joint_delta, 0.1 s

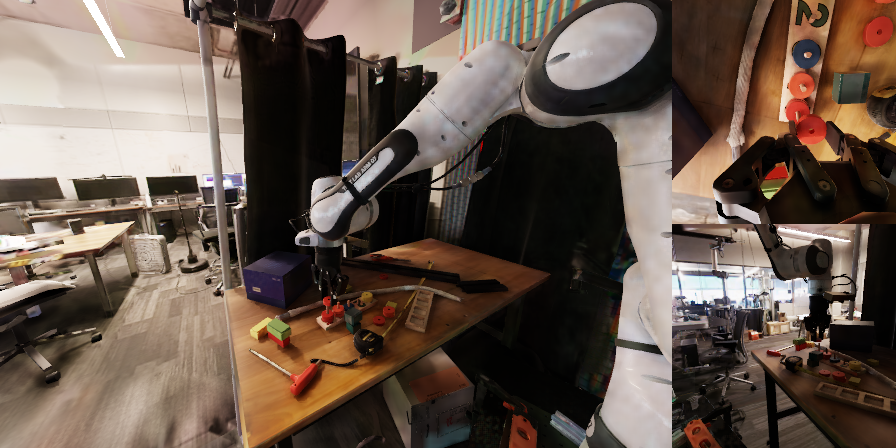R joints 7 14 2 -119 2 133 -81, 579 93 88, 0 2 -100, -100 3 1, 36. Camera 135 471 457, 71 -66 -24, -69 -72 -3

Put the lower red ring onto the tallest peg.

R506522497519484502513464
